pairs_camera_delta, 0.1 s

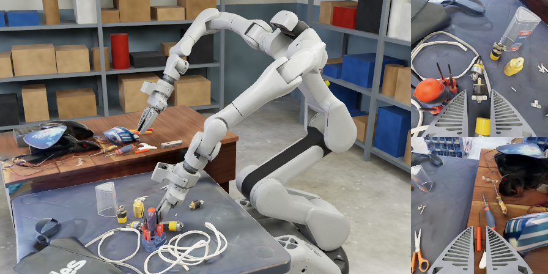R -286 -35 2081, -47 88 -2, -55 -28 78, 24. L -169 280 1597, -49 75 43, 6 -47 88, 48. Camera 864, 0 -94 -34

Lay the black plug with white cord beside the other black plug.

R: position x=+0 y=+0 z=+0 rotation rx=+0.1 ry=+0.0 rz=+0.0 grip=+2 | L: position x=-5 y=+8 z=+6 rotation rx=+0.2 ry=-0.2 rz=+0.0 grip=+1
